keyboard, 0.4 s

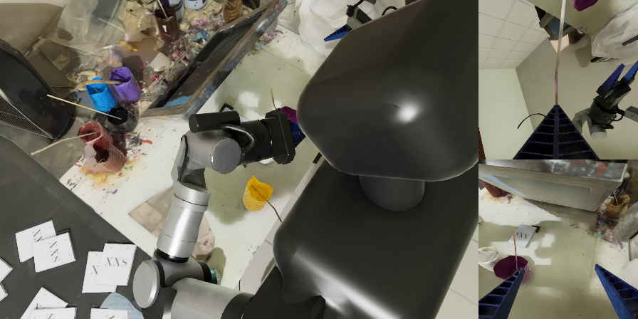R 239 718 585, -80 57 19, 24 1 97, 103. L 164 690 331, 77 52 37, -24 -31 92, 2. Camera 958, 0 94 35, 100 0 0

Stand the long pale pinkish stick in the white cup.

L> a5 f11 w1 x2
